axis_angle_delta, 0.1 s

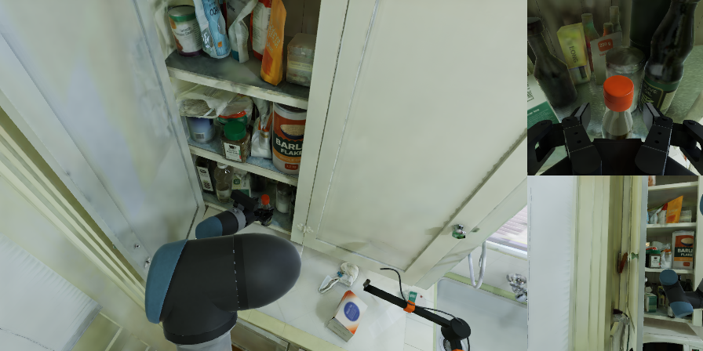R 666 -221 497, 41 -76 -50, -88 -47 0, 60. Camera 119 20 1332, 61 -27 -75, -41 -91 0

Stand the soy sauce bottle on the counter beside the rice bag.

position: 0.4 -1.2 -1.0; rotation: 0.21 0.92 -0.34 0.2; gripper: 6.0
